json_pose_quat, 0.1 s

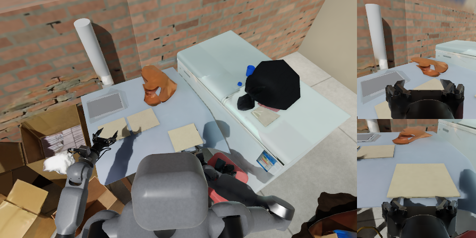R 486 -130 13, 79 24 -57, 28 -96 0, 88. L 536 313 218, 92 -28 -26, -28 -96 2, 88. Camera -93 -50 1184, 57 -2 -82, -6 -100 -2
{"right": {"position": [0.486, -0.130, 0.013], "rotation": [0.068, -0.876, -0.127, -0.461], "gripper": 0.088}, "left": {"position": [0.536, 0.313, 0.218], "rotation": [0.094, 0.788, -0.107, 0.599], "gripper": 0.088}}

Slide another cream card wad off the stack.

{"right": {"position": [0.507, -0.126, 0.013], "rotation": [0.064, -0.877, -0.120, -0.462]}}
